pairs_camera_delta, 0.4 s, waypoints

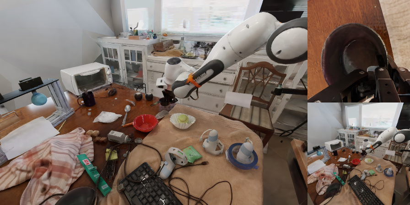R 104 2 933, 1 60 80, 62 62 -48, 7. Camera 555, -1 -85 -52

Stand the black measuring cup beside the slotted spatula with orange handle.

position x=-14 y=+28 z=+31 rotation rx=+0.4 ry=-0.9 rz=-0.8 grip=-7
